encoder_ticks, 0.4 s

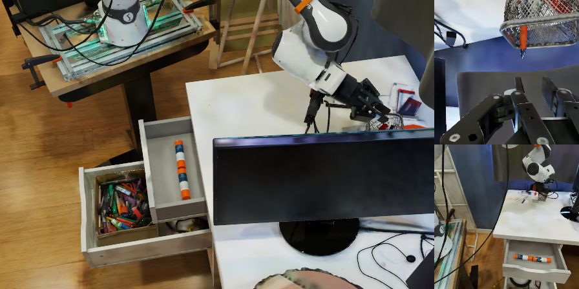R joints 36 51 -8 -75 132 164 -131, 773 423 177, 68 59 -43, -65 76 1, 28. Camera 1294 -366 1205, -51 28 -81, 48 88 0
2452,2625,1958,1195,3553,3917,556,28

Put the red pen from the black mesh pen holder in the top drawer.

2450,2637,1955,1215,3518,3917,588,28
